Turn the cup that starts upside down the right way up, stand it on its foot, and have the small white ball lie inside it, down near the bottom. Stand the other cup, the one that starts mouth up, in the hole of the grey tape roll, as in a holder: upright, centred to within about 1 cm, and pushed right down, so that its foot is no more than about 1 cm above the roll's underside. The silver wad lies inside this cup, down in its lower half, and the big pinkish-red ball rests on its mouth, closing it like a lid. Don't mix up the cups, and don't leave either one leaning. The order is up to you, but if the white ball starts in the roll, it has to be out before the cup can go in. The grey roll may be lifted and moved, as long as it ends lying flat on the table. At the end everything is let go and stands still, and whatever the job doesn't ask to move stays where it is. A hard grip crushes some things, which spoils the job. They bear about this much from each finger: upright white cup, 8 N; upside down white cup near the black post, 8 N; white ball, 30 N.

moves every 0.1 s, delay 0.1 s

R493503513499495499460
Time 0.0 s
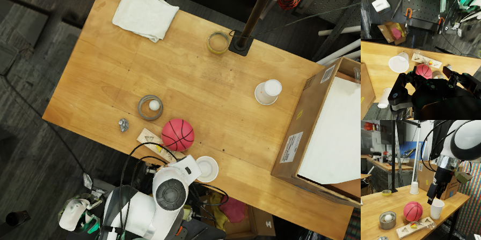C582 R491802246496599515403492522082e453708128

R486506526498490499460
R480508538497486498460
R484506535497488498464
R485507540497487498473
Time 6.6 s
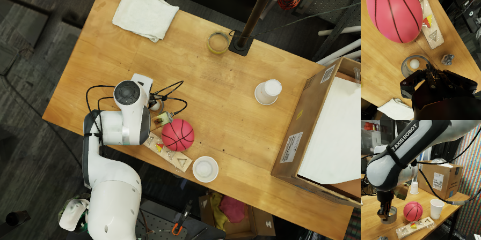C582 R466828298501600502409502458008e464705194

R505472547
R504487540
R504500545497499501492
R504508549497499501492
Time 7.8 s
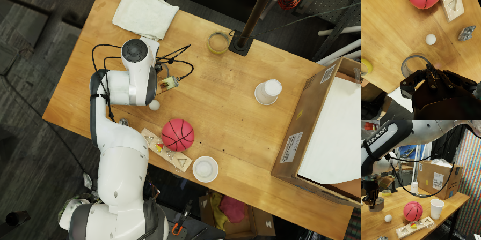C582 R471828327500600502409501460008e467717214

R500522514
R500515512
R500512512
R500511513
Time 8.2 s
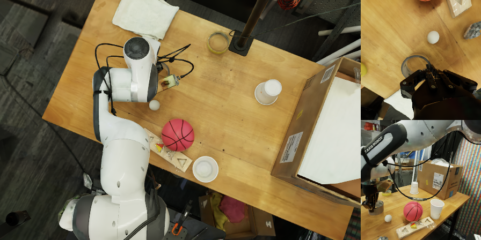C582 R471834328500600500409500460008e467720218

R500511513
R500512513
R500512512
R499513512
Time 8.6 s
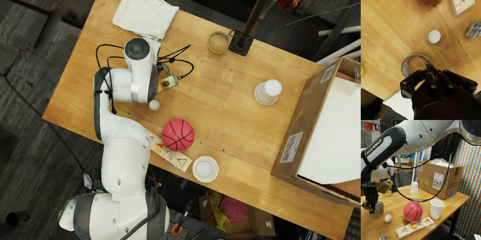C582 R471836328500600500409500460008e467721219

R499512512
R499510511
R499507511
R499504511
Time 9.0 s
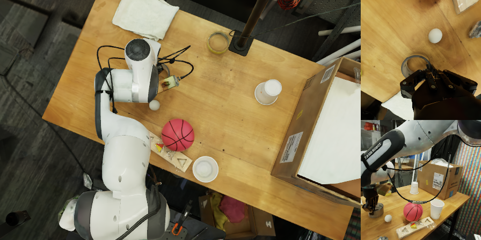C582 R471838328500600500409500460008e468722220

R499503511
R499503511
R499503511
R499503510
R499503508
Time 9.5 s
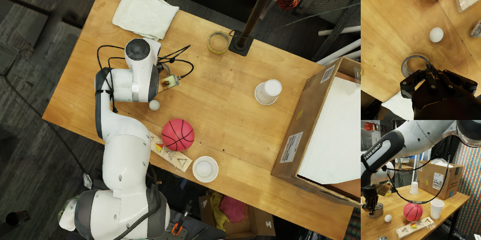C582 R471839330501600501409501459008e468722221

R498502505
R498501502
R498501500
R499501498
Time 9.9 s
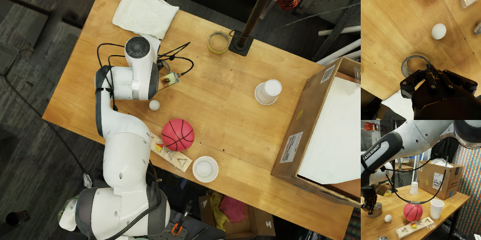C582 R471839331501600501409501458008e468723222

R499501498
R499501497
R499501497
R499501497
R499501497
R499501497
R499501497
R499501497499500500518
R499501497499500500518
R499501497499500500517
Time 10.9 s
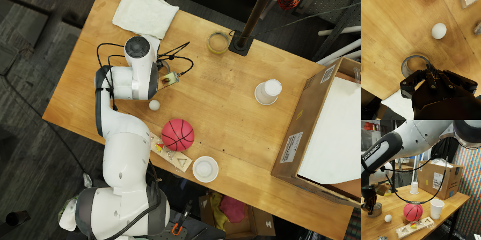C582 R470839331501600501409501458016e467724222

R500499498499500500509
R502496499
R502495500
R502495501
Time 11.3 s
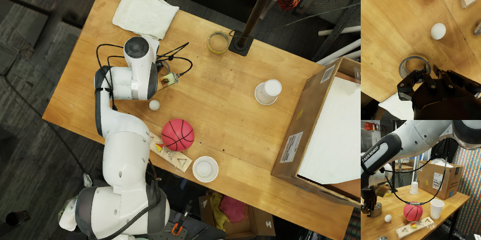C582 R470840331501600500410501457026e467724222

R502495501
R502495500
R502496500
R502497499
R502499499
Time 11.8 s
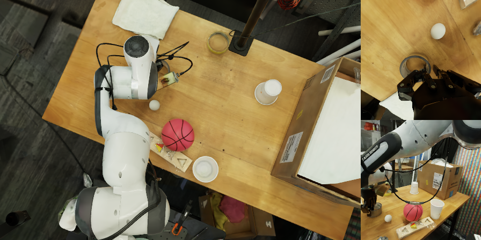C582 R470839331501600500410501457026e467724222

R501481498
R500463497
R502442493499503502500
R504428489499506503500
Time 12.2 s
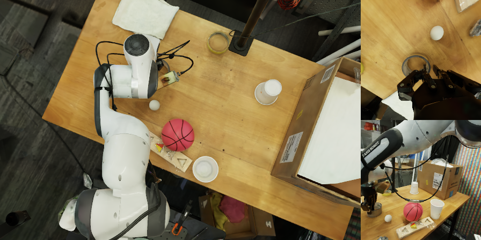C582 R471834331501600500409501458026e467722220

R506421485498509505500
R507421483498510506500
R507423483497511507500
R507426484497511507500
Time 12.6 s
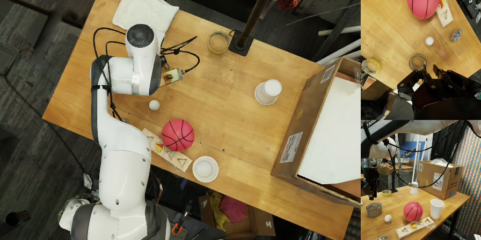C582 R474810326497600497407497464026e468715212

R509433481496515509540
R511439478495518511540
R514454475493522513540
R516466474493523513540
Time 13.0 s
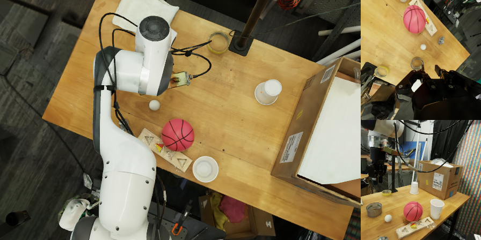C582 R477788319489599493403487477041e470710205

R516480474492524514537
R515489474492525514528
R514495474492525514519
R514499473492526514511
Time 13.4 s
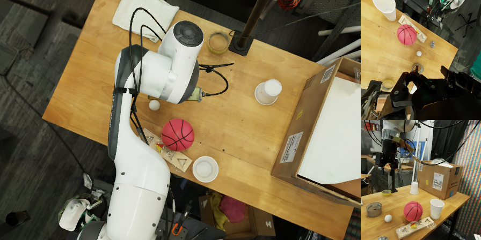C582 R483780310474596490404474501075e473708201

R514502470492526514500
R514503468492526514500
R513503467492526514500
R513503467492526514500
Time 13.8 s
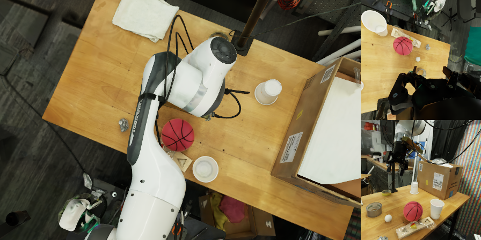C582 R489779302458590490411462526082e476707197

R513503467492526514500
R513503468491526514500
R513502468491527514500
R513502469491527514500
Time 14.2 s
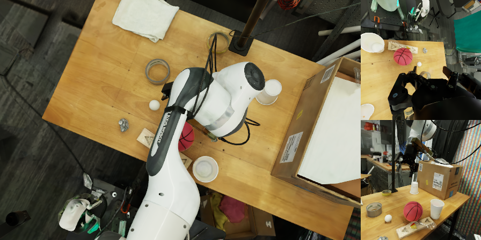C582 R495778292445583494426454549082e477705192

R513502469491527514500
R513502469491527514500
R513502469491527514500
R513502469491527515500
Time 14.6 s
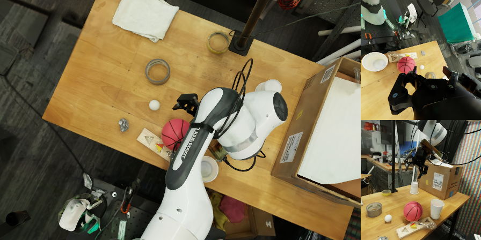C582 R501778283433575502447451569082e479703186

R513502469491527515500
R514502469491527515500
R513502472492526513500
R510501475492523512500
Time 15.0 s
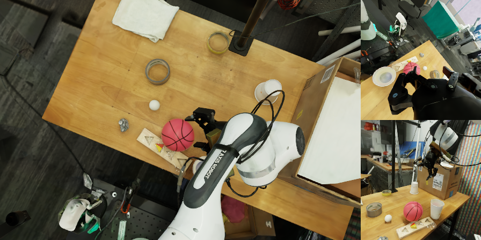C582 R507778273425565513472452583082e479702180

R507501480493520510500
R503501488495515507500
R502502491496513506500
R502502493496512506500
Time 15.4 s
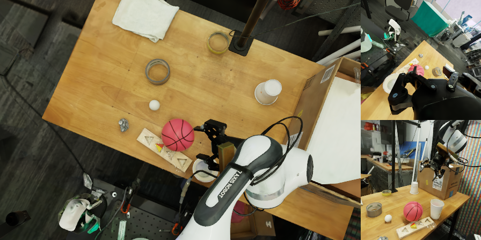C582 R510777267423559523491455589082e478701175

R503503493496511506500
R505503493496511505500
R505503494496511505500
R505502494496510505500
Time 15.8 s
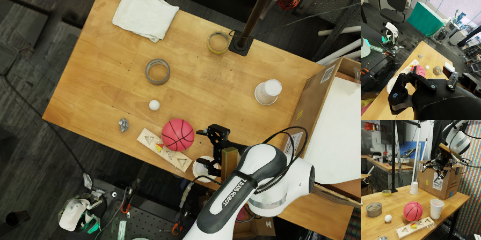C582 R511777264422557526499457590082e478701174

R504502494497510505500
R503502496497508504500
R501502498498507503500
R500502500498505502500
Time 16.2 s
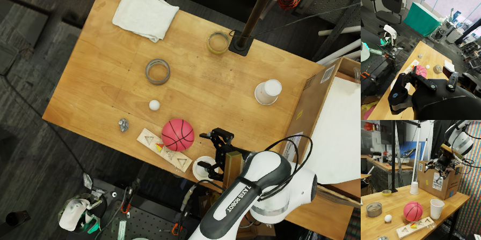C582 R513777262422555529505459591082e477700172

R499502502498505502500
R500502502498504502500
R500503502499504502500
R500503502499503501500
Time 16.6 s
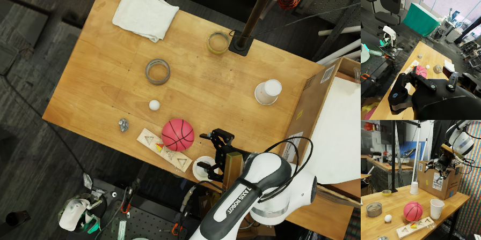C582 R512777262422555530507460591082e477700172

R501503501
R502502502
R502501502
R502501502
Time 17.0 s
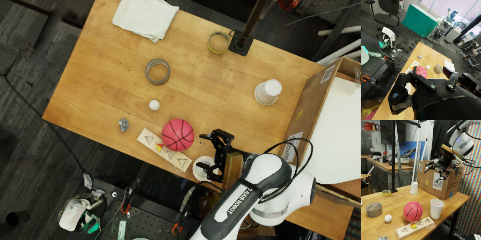C582 R512778262421554531509461591082e477700172

R501501502
hold
R506501492498507504500
R512500482495514508500
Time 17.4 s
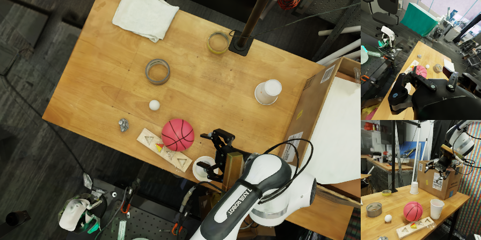C582 R513778263422554532510461591082e477700171

R517500473493520511500
R520499468493523513500
R519500467493524513500
R518502467493523513500
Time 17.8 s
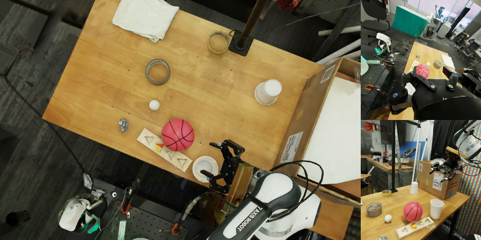C582 R518778256424549543531469590082e476700168

R517506468492523513500
R517510469492523514500
R517518470492522513500
R518525470493521513500
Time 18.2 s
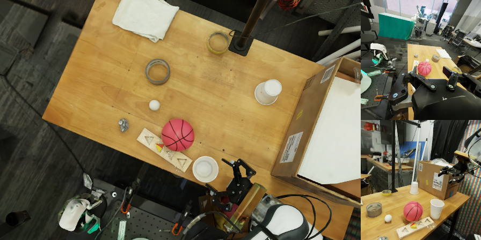C582 R525781246430543557555482581082e474700162

R514523477495517510500
R511528481496513508500
R511533484496511507500
R511540485496510507500
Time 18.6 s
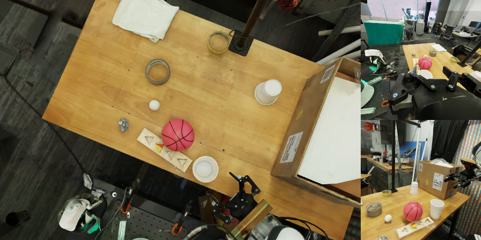C582 R529789237438539567571493570082e474700160

R511534488496508505500
R510538491497506504500
R509542493498504503500
R508548493499503502500
